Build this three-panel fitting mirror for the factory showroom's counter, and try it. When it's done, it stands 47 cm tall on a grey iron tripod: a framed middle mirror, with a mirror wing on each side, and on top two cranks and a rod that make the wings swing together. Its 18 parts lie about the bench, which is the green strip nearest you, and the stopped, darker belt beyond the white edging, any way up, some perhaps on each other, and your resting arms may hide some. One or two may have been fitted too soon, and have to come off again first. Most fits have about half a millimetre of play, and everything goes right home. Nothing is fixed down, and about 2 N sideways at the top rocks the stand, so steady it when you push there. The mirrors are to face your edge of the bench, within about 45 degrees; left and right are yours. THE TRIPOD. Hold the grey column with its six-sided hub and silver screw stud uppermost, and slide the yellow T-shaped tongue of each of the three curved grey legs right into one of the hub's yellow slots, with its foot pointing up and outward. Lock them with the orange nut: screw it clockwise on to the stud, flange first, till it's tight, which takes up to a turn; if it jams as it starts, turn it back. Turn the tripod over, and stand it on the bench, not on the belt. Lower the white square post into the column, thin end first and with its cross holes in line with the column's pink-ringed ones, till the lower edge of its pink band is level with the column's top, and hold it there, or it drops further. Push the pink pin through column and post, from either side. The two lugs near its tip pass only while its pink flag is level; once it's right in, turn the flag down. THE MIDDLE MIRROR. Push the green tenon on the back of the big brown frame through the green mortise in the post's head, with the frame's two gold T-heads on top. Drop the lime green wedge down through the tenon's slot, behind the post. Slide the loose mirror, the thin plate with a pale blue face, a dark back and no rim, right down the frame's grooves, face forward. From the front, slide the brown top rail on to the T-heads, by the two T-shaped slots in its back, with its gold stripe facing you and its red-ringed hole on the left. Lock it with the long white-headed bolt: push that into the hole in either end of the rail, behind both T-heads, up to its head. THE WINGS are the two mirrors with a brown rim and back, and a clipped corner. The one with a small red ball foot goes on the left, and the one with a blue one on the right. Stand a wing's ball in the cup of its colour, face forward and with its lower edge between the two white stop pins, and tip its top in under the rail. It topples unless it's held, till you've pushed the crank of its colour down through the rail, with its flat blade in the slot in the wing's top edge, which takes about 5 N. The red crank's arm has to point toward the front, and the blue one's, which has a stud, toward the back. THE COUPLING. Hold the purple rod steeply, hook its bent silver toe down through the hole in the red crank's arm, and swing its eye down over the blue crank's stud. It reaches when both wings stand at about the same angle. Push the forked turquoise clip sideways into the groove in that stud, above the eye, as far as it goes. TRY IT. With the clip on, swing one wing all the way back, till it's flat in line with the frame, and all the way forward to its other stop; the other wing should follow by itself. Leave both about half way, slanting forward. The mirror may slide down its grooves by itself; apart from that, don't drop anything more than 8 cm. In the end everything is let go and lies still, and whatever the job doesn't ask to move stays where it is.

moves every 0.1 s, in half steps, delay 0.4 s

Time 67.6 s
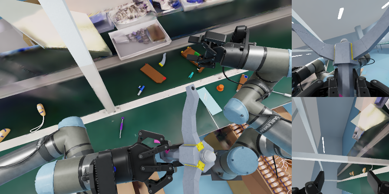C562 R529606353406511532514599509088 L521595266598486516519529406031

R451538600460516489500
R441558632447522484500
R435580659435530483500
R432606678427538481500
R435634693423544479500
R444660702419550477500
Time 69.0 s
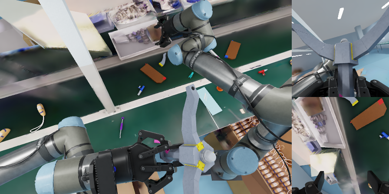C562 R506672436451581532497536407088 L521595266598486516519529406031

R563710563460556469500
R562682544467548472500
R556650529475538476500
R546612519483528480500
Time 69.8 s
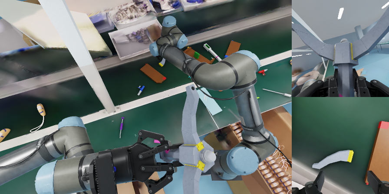C562 R524744463497600502440500420088 L521595266598486516519529406031

R500504500
hold
R502504499
hold
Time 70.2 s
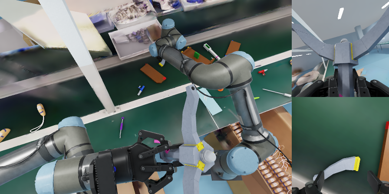C562 R526747464500600499437499422088 L521595266598486516519529406031

hold
R502502499500540500500
R502502499500578500500
R500500500500610500500
R498496501502608499500
R498494501499610498500
R498496501499608498500
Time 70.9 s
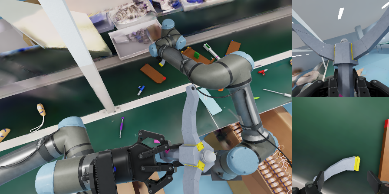C562 R526748463500600499422499438088 L521595266598486516519529406031

R498496501500610500500
R500500500500610500500
R500498500500570500500
R498496501500530500500
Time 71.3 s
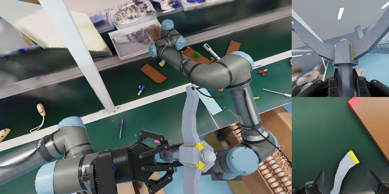C562 R526748464500600499400500501088 L521595266598486516519529406031

hold
hold
R500510503502498499465
R500522503502498499465
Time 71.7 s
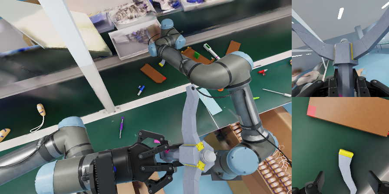C562 R526748464499600499412500547088 L521595266598486516519529406031

R500528503502498499466
R500530500500498500482
R500528500
R500530500
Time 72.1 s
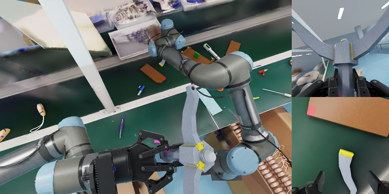C562 R526749464500600499412500547071 L521595266598486516519529406031

R498526501
R498524501
R500520500
R500512500500500500460
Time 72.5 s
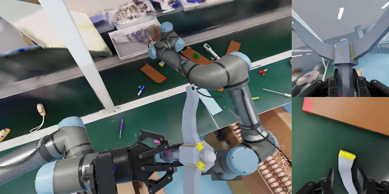C562 R526755464500600499411500546053 L521595266598486516519529406031

R499506498500500500460
R500500500500500500460
R500500500500500500464
R500496497500500500470
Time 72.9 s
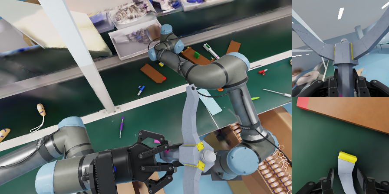C562 R526758464500600499411500546052 L521595266598486516519529406031

R499494498500500500470
R499494498500500500470
R500496500
R498496501
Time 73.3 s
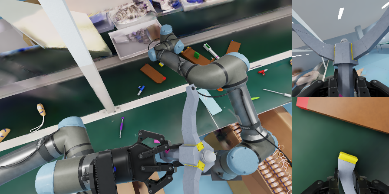C562 R526758464500600499411500546031 L521595266598486516519529406031

R498496501
R498496501
R498484501
R498472501
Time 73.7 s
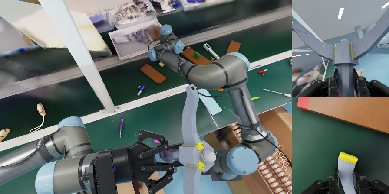C562 R526758464500600499411501546031 L521595266598486516519529406031

R500464500
R500464500
R500464500
R498474501
R498488501
hold
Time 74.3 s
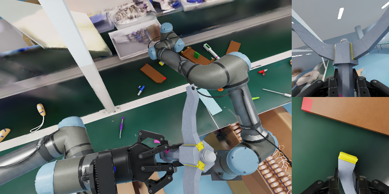C562 R526753464500600499411500546031 L521595266598486516519529406031

hold
hold
L506496515499496498490
L522490561492486496490
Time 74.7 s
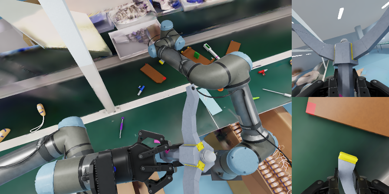C562 R526750464500600499411500546031 L521595266598486516519529406031

L541484631485468489490
L553482702474452482490
L549488754469442471490
L532500788466436463490
L505520808467432458490
L473540806467430452490
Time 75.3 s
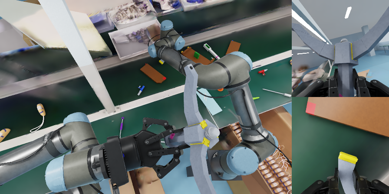C562 R526750464500600499411500546031 L527593285593482533536520409031

L446560789472434448490
L426572752480440448490
L419576708487450455490
L425568651491460464490
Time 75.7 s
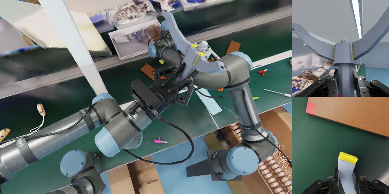C562 R526750464500600499411500546031 L529595338565473571571488430031

L450548594495476476490
L477522539497488490490
L495506511
hold
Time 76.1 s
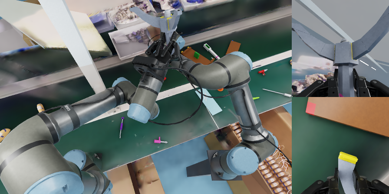C562 R526750464500600499411500546031 L515608378529467590582460459031

hold
hold
R511486502503500500490
R543448508508500501490
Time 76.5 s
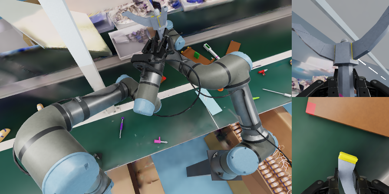C562 R526750464500600499411500546031 L512611383523467592582455464031

R589394514517502503490
R638340516526502501490
R676306503532502499490
R705286482536504496490
R640358482525504497490
R647360464526504496490
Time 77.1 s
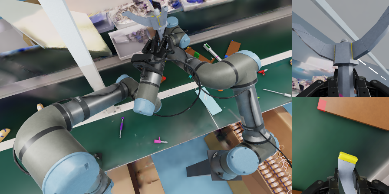C562 R539736466499600507412496546031 L512611383523467592582455464031

R664356447528504494490
R652370446525504494490
R641382439525506494490
R639396426524506492490
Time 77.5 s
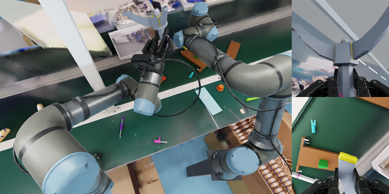C562 R566707463501597524412490547031 L513611383523467592582455464031

R675374400529508489490
R632406416523506491490
R582446443514504495490
R537476473506502498490
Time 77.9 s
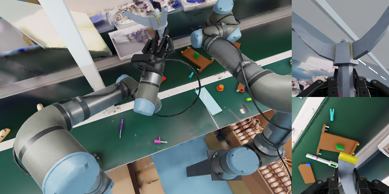C562 R596683451507591540413485547031 L513611383523467592582455464031

R510494493
hold
hold
hold
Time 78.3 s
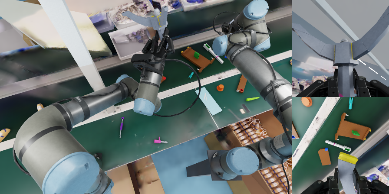C562 R613671439511586549414484548031 L513611383523467592582455464031

R475484503505498504490
R403438509513494515490
R299372506525486531490
R208306483534478550490
R288358477524482537490
R273336443523478545490
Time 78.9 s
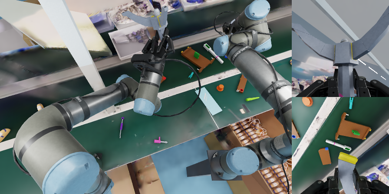C562 R609668440509585552414481547031 L513611383523467592582455464031

R249308401520472555490
R274324407517474550490
R305330382510474547490
R331336363505474548490
